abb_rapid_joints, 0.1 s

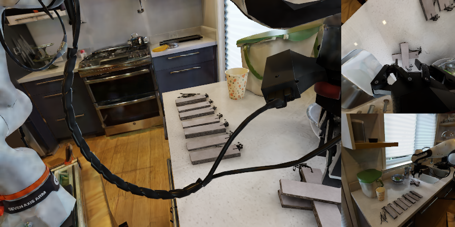R joints -25 26 -16 -90 7 116 12, 533 -424 105, -1 -2 -100, 82 57 -2, 63. Camera 241 -516 369, 33 80 -49, 87 -46 -17
MoveAbsJ [-24.8,26.2,-16.3,-90.4,7.1,116.0,11.9], vmax, fine, tool0;
g_MoveTo 63.0;

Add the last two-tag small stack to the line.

MoveAbsJ [-26.0,29.9,-15.8,-85.8,9.0,114.8,12.0], vmax, fine, tool0;
g_MoveTo 62.6;
